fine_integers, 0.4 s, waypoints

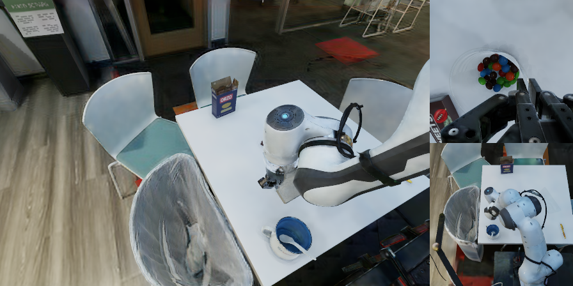R 506 217 65, 0 -25 -97, -1 97 -25, 9. Camera 286 562 672, 59 -29 -76, -43 -90 2
50633,21742,6546,-163,31146,-3902,920

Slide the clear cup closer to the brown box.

50494,21760,6523,-189,30749,-6366,924
